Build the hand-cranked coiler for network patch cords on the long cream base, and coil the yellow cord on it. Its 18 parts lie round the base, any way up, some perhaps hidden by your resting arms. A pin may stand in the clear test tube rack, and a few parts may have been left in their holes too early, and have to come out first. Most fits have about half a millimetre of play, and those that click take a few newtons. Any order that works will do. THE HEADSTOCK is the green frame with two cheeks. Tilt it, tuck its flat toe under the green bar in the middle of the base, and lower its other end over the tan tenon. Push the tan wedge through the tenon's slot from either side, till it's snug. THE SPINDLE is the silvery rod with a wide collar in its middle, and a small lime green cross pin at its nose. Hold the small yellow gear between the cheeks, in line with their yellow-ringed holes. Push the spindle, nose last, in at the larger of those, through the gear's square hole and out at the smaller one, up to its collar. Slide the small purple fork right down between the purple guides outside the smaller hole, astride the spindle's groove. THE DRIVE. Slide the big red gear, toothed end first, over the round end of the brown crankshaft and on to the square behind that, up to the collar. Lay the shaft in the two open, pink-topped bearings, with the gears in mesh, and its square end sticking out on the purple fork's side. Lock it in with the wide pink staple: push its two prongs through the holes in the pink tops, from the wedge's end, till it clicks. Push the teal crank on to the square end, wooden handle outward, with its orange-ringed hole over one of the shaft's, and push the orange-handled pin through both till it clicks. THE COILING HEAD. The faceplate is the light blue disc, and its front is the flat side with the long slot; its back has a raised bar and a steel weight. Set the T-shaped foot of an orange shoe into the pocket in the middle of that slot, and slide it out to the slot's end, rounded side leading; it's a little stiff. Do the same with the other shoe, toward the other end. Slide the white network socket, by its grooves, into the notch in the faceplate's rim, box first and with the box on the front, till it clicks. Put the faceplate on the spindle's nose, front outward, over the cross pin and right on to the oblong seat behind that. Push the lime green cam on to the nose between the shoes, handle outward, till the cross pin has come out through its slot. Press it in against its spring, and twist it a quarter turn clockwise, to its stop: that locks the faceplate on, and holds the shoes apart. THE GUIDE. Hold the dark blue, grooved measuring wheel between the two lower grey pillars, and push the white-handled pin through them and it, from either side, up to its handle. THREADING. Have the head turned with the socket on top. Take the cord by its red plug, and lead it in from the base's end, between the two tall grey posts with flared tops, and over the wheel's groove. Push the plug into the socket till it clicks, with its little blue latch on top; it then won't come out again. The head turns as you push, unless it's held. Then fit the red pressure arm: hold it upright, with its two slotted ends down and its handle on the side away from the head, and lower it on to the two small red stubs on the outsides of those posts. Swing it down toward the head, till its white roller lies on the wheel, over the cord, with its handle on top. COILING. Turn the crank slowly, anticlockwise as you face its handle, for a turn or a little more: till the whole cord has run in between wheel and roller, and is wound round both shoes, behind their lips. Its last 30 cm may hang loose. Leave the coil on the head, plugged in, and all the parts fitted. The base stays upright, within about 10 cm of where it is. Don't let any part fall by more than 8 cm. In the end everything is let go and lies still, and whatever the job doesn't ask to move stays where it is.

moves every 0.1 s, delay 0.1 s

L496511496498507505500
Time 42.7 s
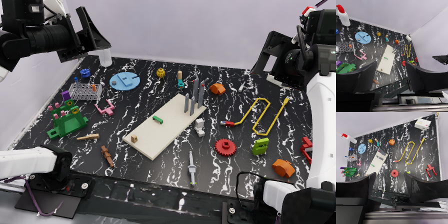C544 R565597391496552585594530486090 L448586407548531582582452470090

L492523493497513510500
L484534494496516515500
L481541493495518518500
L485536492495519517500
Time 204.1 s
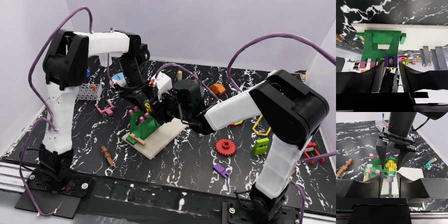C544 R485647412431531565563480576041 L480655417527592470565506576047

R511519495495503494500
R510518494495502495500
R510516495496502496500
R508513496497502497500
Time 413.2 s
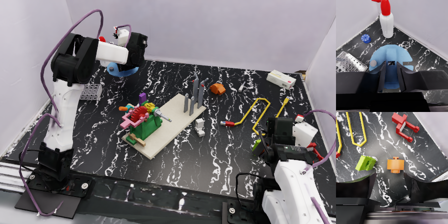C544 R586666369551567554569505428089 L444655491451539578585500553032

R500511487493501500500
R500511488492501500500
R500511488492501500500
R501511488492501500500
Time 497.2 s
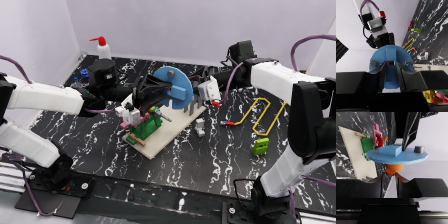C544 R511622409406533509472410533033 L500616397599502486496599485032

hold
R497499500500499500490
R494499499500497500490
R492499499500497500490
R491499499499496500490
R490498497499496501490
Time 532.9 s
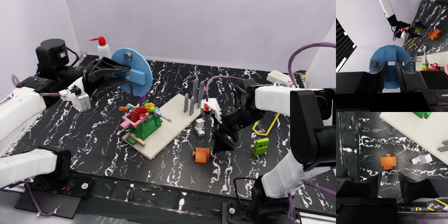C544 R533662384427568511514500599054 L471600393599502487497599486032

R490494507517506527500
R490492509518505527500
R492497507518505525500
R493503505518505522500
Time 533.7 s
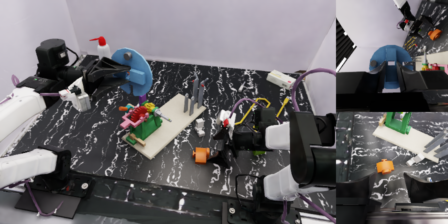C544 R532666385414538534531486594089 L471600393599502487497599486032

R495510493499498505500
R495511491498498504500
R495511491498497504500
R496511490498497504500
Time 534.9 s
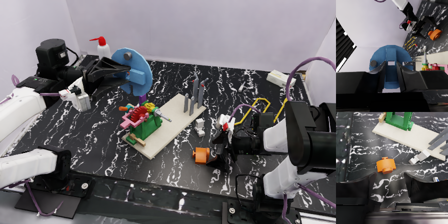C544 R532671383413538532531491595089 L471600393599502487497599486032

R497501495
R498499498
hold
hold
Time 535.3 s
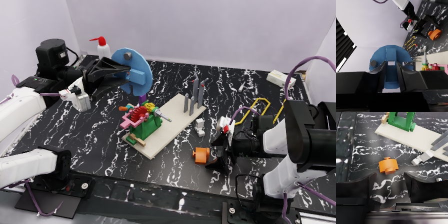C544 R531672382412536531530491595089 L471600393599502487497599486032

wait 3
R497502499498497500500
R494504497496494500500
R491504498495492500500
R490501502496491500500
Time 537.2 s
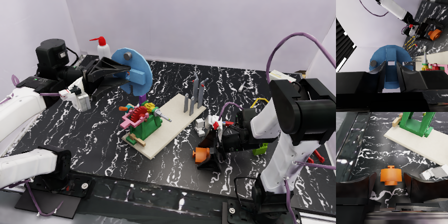C544 R523674382407536510511500599089 L471600393599502487497599486032

R500502503
R500502502
R500502502
R500502501
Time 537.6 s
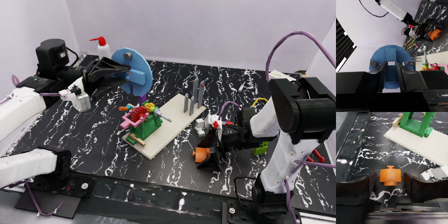C544 R522674382407536509510501600089 L471600393599502487497599486032

R501502501
R501502501
R501502501
R501501501
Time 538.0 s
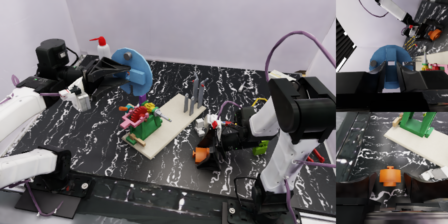C544 R522674383408537509509500600089 L471600393599502487497599486032

R501501501
R501501501
R501501501
hold
R501501501500501499460
R501501501500501499460
R501501500500501499460
R501501498500500500460
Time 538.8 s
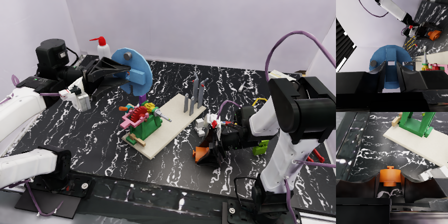C544 R522674383408538509510500600062 L471600393599502487497599486032

R501502498500500500460
R501502498500500500460
R501501498
R501501498
R501501498
R501501498
R501501498
R500501498
R500501498
R500501498
R500501498
R500501498
R500501498
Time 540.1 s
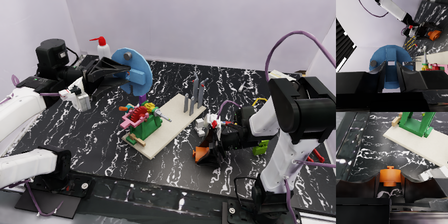C544 R522674383408537509510500600062 L471600393599502487497599486032

R500501498
R500501498
R501501499 L504496504493499499490
R502501500500501499490 L507493507486498498490
L510496510478498498490
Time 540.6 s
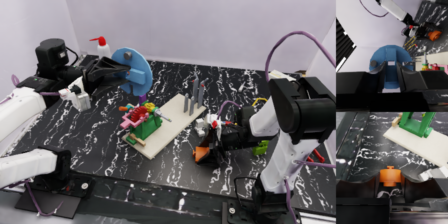C544 R522674383408537509510499600062 L471599393599501487497599484032

L511501511473498498490
L511503513470497499490
L511503513470497499490
L511501512470497499490
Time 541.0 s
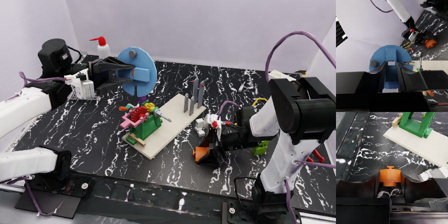C544 R522674383408537509510499600062 L475600397599497488498590457032

L510502512470497499490
L510503512470496499490
L510503512470496499490
R500502496496500500490 L511503512470496499490
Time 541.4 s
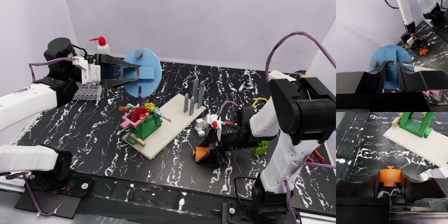C544 R522674383408537509510499600062 L478603400599494491498573432032

R501504492493500500490 L511502512470496498490
R500489491492501500490 L511501512471496498490
R499473490490501501490 L510499513472496498490
R499473492492501501490 L507496510480497498490
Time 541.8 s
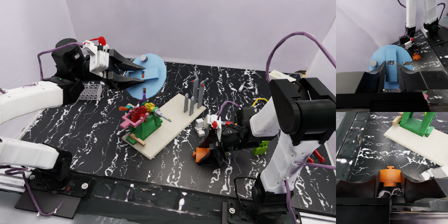C544 R523674382408539509510501599062 L480606403600493495499553415032

R494462505493502508490 L507493509482497497490
R490454519494503513490 L508491509483497497490
R488453525495504515490 L508490508485497497490
R486446531496505519490 L509490510483497497490
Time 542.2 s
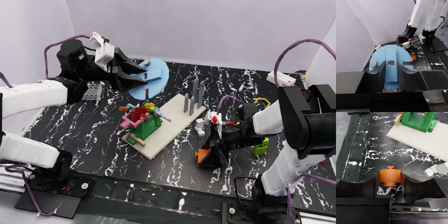C544 R524669381410542509516512598062 L482609405600493499501530405032

R484444532495505522490 L510488512481497497490
R483441533494506525490 L512487513478497497490
R483438535494506526490 L512487514477497497490
R484438532492506526490 L512487513476497497490
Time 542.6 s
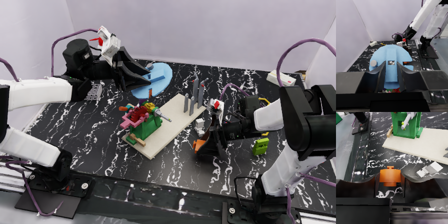C544 R521661387407533516525526593062 L485610408600493502503507400032

R485440526489505526490 L512487513476496496490
R485443520486504525490 L512487513475496496490
R485447515485504525490 L513488513475497496490
R486448514485503524490 L513487514475497496490
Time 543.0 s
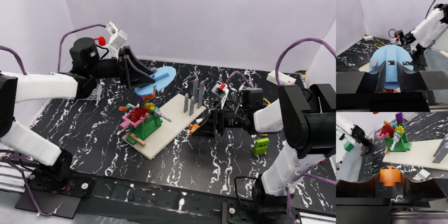C544 R519652394405520524531543585062 L487612410600494506505482402032

R487448513485503524490 L513487514476497496490
R488451514485504522490 L513486513476497497490
R489453513485505521490 L513486512476497497490
R488456512484505520490 L513488512475497497490
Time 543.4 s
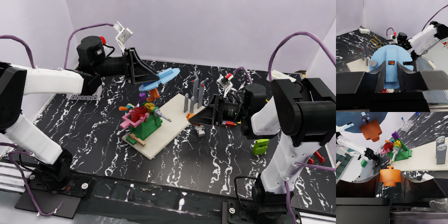C544 R516643400406507533528568567062 L491613414599496510507454411032

R489458512484505520490 L512491512473497497490
R489460514484506519490 L513494513472497498490
R490459516484507519490 L513493513472497498490
R490457518485507519490 L513491513473497498490
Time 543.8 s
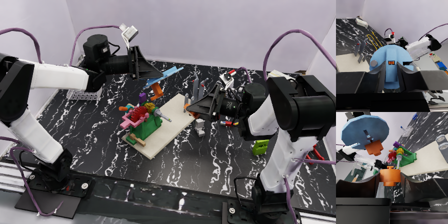C544 R514637403409501541522586547062 L494614417599499514510432428032

R490455520485508519490 L513491512473498498490
R490452521487508520490 L513492512473498498490
R489449522488508520490 L513493512473498498490
R489447521487509520490 L513493511473498498490
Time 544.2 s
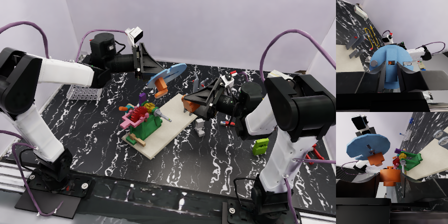C544 R512633408414499552513597522062 L497615420599503516511415449032

R490446520489508519490 L513492510475498498490
R492450515494506516490 L511490508481498497490
R493453512497504514490 L509489507484499497490
R493456509499502512490 L508489506487499497490
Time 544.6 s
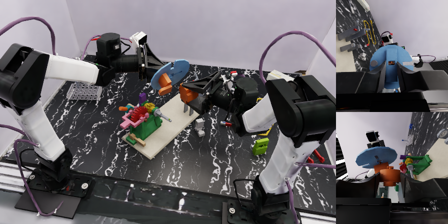C544 R510628412420499560503600506062 L499617422598506517511406469032

R491455507501501511490 L508488506489499498490
R491453505504500511490 L508488505491500498490
R491453503506499510490 L508488505492500498490
R492457501507498508490 L507489504495500498490
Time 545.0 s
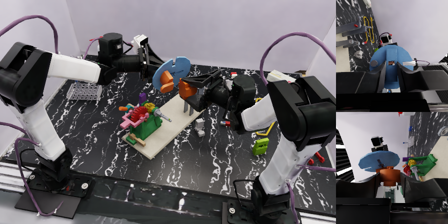C544 R510625415424500564497600496062 L500617423598508518511402481032

R493458499510497507490 L508490505494500498490
R492458496513495505490 L509490506492500498490
R492458495515494505490 L510489506492500498490
R492459495515494504490 L509488505495500498490
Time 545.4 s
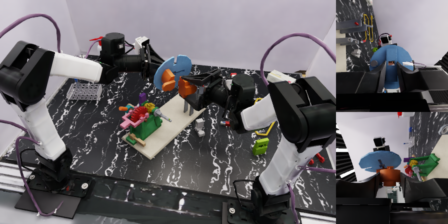C544 R510625415425501566495600493062 L501617424598509518511401490032

R492459495515494504490 L506488503498501498490
R492459495515494504490 L505487502
R492459495515494504490 L505488501501501497490
R492459495515494504490 L504488501502501498490
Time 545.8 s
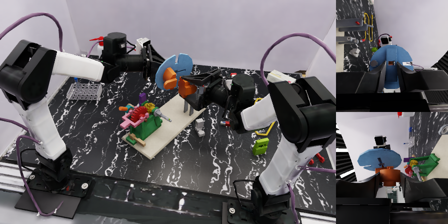C544 R509624415425500566495600493062 L502617425598510518512401495032

R493462494514494504490 L504488501502501498490
R494471493511495504490 L504488501503501498490
R497483494507497503490 L503492500502501498490
R498493497503498501490 L501497499
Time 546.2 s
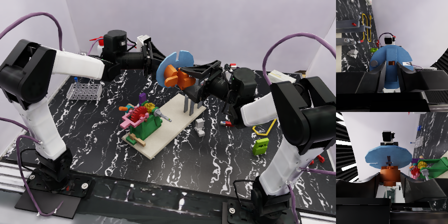C544 R508615414422490562491600505062 L503614426598508518510401493032

hold
hold
R501501502
R501502502
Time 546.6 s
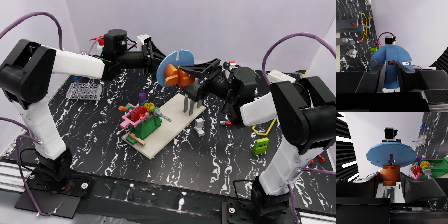C544 R507614414421489560491599506062 L503615426598508518510401494032

R501502502
R501502502
R501502502
R501502501
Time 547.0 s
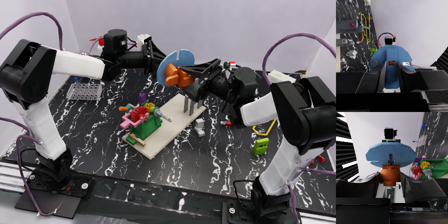C544 R507614414421489560491599506062 L503614426598508518509401493032

R501502501
R501502501 L500502499
R500502503
R498502506
R498502506
R497503508
R497507510
